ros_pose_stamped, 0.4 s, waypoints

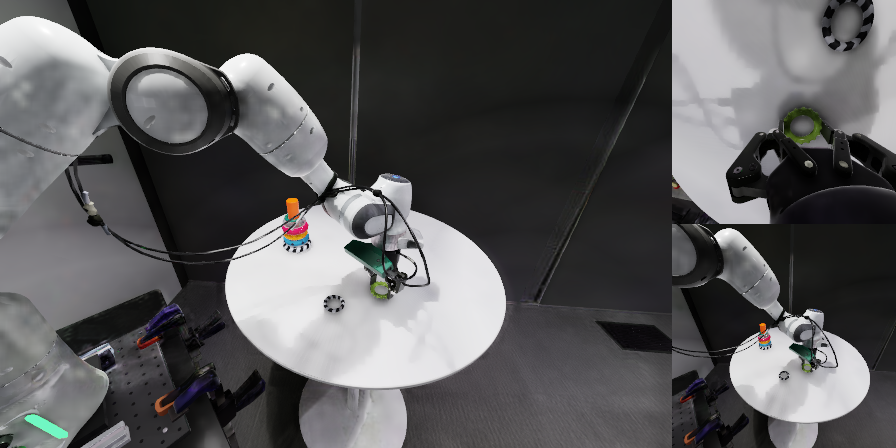R 674 -173 9, 0 0 -100, 9 100 0, 66. Camera 198 -488 544, 59 64 -49, 73 -68 0
pose: {position: {x: 0.6736, y: -0.1732, z: 0.0090}, orientation: {x: -0.045, y: -0.999, z: -0.002, w: 0.002}}
gripper: {position: 0.0657}

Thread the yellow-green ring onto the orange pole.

pose: {position: {x: 0.6690, y: -0.1479, z: 0.0723}, orientation: {x: -0.045, y: -0.999, z: -0.002, w: 0.004}}
gripper: {position: 0.0258}
